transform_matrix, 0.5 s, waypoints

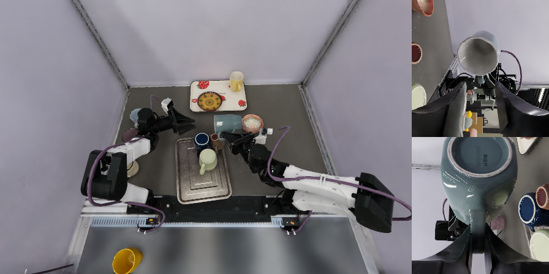R 248 -43 227, 91 39 -12, -6 -16 -99, 14. L 305 101 230, 35 -94 -3, -2 -4 100, 39. Camera -108 18 852, 48 3 -88, 0 -100 -4
right matrix: 0.402 -0.059 0.914 0.248 -0.907 -0.162 0.388 -0.043 0.125 -0.985 -0.118 0.227; gripper: 0.014
left matrix: 0.938 -0.017 0.346 0.305 0.345 -0.041 -0.938 0.101 0.030 0.999 -0.032 0.230; gripper: 0.039

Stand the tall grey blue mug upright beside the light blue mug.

right matrix: 0.433 -0.011 0.901 0.249 -0.901 -0.014 0.433 -0.039 0.007 -1.000 -0.016 0.253; gripper: 0.000
left matrix: 0.930 0.006 0.367 0.307 0.367 0.008 -0.930 0.088 -0.009 1.000 0.005 0.218; gripper: 0.040
